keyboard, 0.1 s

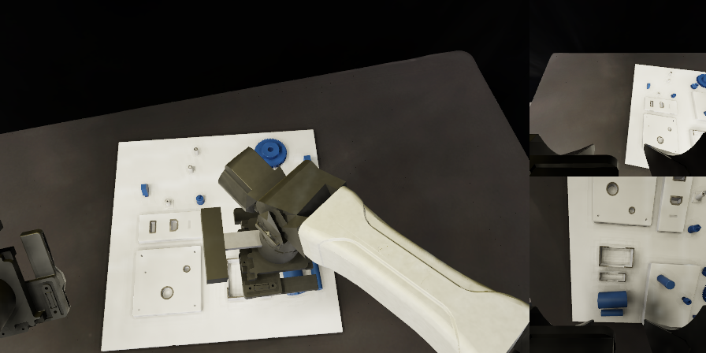R 44 658 194, -15 99 2, -14 -4 99, 74. L -291 545 121, -18 70 69, 97 1 24, 74. Camera 754, 0 89 45, 100 1 0

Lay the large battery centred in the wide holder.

-
